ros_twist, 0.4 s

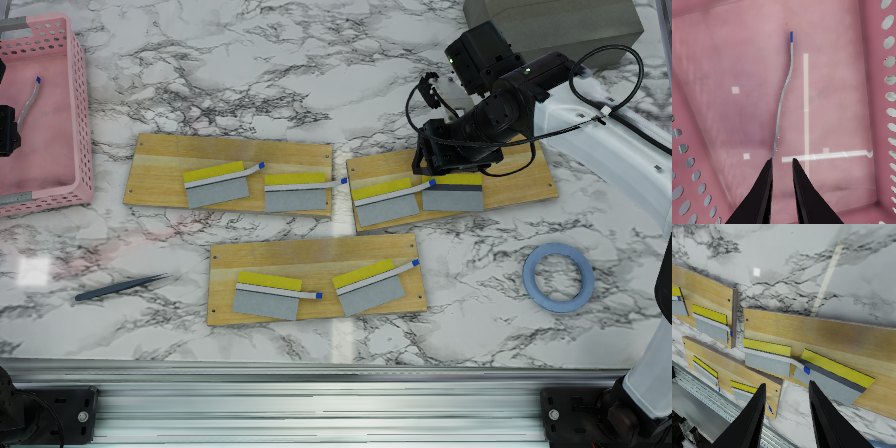R 335 -154 85, 1 37 -93, 26 -90 -36, 41. L 395 469 35, 26 -1 -97, -2 -100 1, 21. Camera 8 -10 849, 30 -1 -95, 0 -100 1

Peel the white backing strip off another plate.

right_twist: {linear: {x: -0.001, y: -0.001, z: 0.000}, angular: {x: 0.00, y: 0.01, z: 0.00}}
right_gripper: {position: 0.042}
left_twist: {linear: {x: -0.023, y: -0.119, z: 0.180}, angular: {x: -0.14, y: -0.08, z: 0.04}}
left_gripper: {position: 0.022}
